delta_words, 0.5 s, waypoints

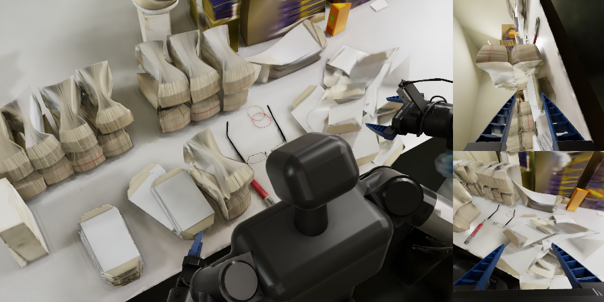R 414 1486 875, -65 59 48, 62 4 78, 101. L -70 1591 550, 21 19 96, -5 98 -19, 51. Camera 1667, 0 89 45, 100 0 0

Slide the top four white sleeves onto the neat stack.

L right 3 down 21 away 30 close 1
